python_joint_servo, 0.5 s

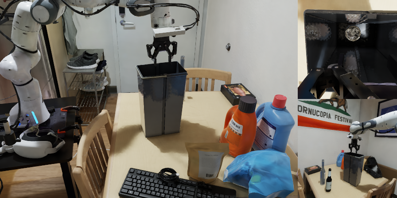R joints -21 23 7 -77 -9 104 -107, 664 -208 381, 2 -11 -99, -100 -5 -2, 68. Camera 356 -1301 850, 19 84 -50, 98 -22 -1
arm.servo_j([-0.362, 0.410, 0.121, -1.351, -0.149, 1.810, -1.859])
arm.gripper.move(0.068)

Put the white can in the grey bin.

arm.servo_j([-0.336, 0.401, 0.114, -1.240, -0.182, 1.680, -1.847])
